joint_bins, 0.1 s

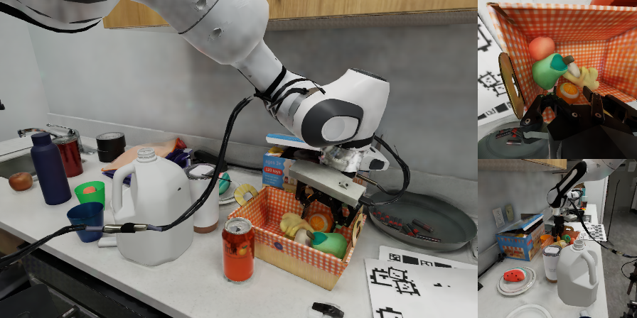R joints -2 42 -10 -90 23 128 -28, 687 -83 63, 0 19 -98, -11 98 19, 68. Camera 178 -348 448, 64 67 -38, 72 -70 -1

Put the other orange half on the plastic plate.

128 128 128 128 128 127 128 183
